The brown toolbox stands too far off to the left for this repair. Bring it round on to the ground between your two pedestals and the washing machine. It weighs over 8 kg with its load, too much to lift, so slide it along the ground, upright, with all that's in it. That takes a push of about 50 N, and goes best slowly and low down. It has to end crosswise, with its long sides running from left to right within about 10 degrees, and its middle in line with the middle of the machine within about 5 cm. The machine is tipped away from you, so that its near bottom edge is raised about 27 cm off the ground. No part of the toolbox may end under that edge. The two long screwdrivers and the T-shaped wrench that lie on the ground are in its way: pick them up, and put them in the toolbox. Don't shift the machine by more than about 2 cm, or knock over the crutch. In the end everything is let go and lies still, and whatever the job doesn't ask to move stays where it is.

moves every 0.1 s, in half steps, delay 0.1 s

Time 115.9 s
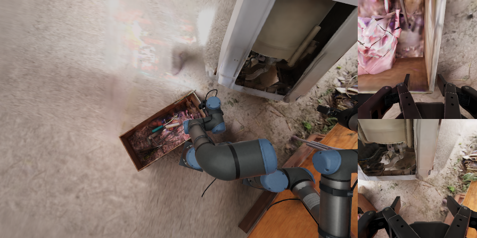C580 R669701296515588546596498472087 L557815298511598482585500552054

L510492472500506500500
L509496474
L500500500500500500500
L500500500
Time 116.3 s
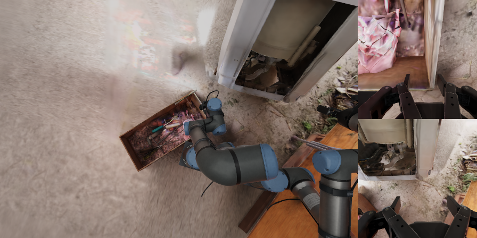C580 R669701296515588546596498472087 L557814297510598483586500551054

L492510521
L495506511
L496502507
L502500492498498499500
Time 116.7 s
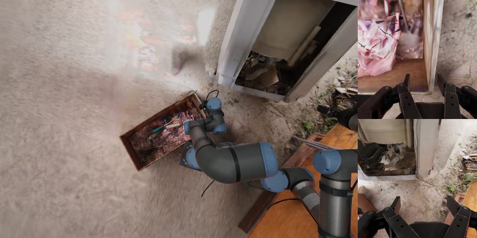C580 R669701296515588546596498472087 L557814298510598483586500550054

L507500483496498499500
L511498474
L510496472498504499500
L507496481
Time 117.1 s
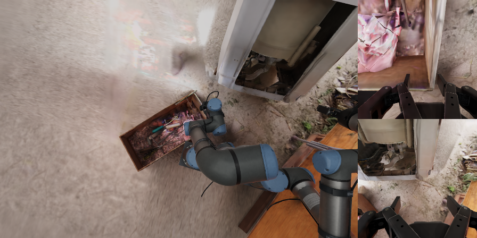C580 R669701296515588546596498472087 L558814296510598482586500551054

L509498475
L500500500500500500500
L500500500
L493508519
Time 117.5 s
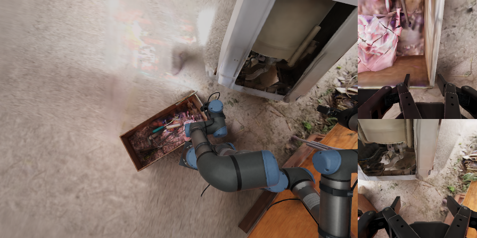C580 R669701296515588546596498472087 L558813295510598483587500550054

L496504515
L498500508
hold
L502502492
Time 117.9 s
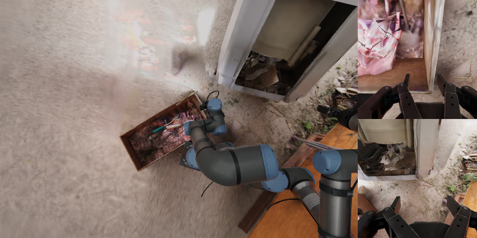C580 R669701296515588546596498472087 L557814297510598483586500550054

L507504483498500499500
L509502475498502499500
L509496475
L507496483
L500500500500500500500
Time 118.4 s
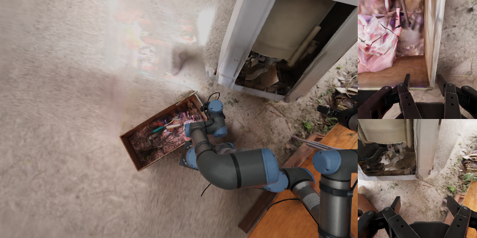C580 R669701296515588546596498472087 L558814295510598482587500550054

L500500500
L496508507
L498502506
hold
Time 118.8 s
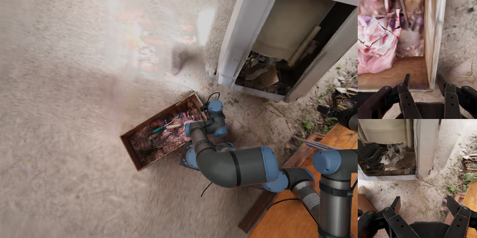C580 R669701296515588546596498472087 L558815295510598483587500550054

hold
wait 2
L502492509
L504484516
L505476518
